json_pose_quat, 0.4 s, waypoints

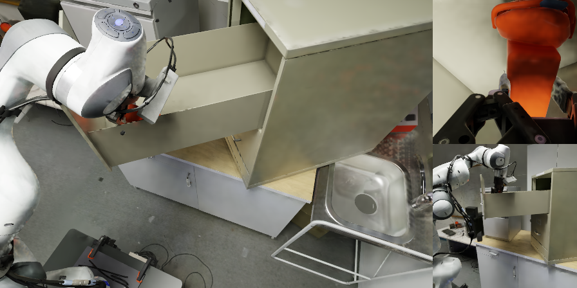R 483 -46 567, 15 38 -91, -98 -5 -18, 57. Camera 149 -455 1115, 52 21 -83, 40 -92 2
{"arm": {"position": [0.483, -0.046, 0.567], "rotation": [0.195, -0.719, 0.663, 0.073], "gripper": 0.057}}

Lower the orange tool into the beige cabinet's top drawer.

{"arm": {"position": [0.490, -0.038, 0.539], "rotation": [0.072, -0.778, 0.620, 0.078], "gripper": 0.017}}
